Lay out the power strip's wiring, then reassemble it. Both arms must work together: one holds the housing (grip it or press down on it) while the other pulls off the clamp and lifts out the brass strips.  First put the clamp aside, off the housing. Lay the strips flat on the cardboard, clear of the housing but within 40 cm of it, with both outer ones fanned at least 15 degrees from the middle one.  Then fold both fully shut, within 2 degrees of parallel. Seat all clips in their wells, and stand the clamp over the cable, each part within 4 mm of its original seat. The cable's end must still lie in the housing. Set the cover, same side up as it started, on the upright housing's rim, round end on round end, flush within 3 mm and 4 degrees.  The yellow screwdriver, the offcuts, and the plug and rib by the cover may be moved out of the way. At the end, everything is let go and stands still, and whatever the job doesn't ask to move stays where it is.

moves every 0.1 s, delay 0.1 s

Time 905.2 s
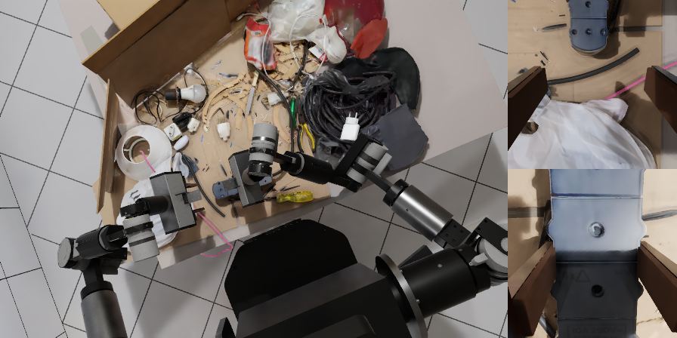C586 R489845263479598493471500596044e568826268 L463819254533594509528499404060e385806218

R500501500500500499518
R500500500500500499518
R500500500500500500506
hold
hold
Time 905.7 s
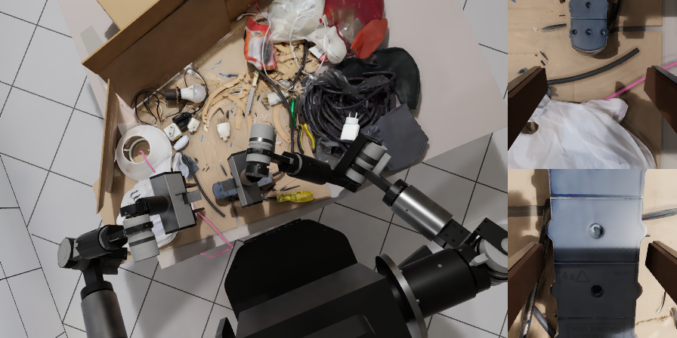C586 R489845263481598494471501596061e567824268 L463819254533594509528499404060e385806218

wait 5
R500491500
R500483500
R502474501
R505468502
R505474502
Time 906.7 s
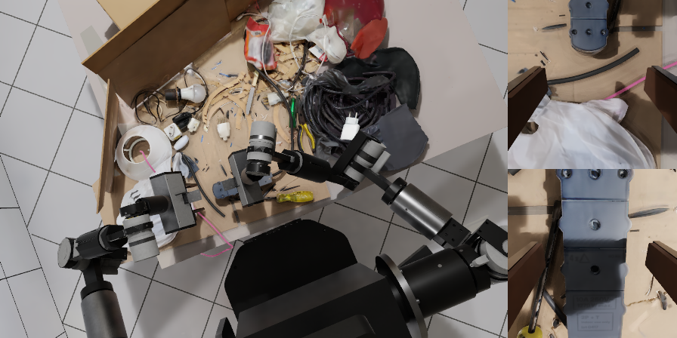C586 R490836264481598493471501596061e565820270 L463819254533594509528499404060e385806218

R504481502
R502490501
R500498500
hold
hold
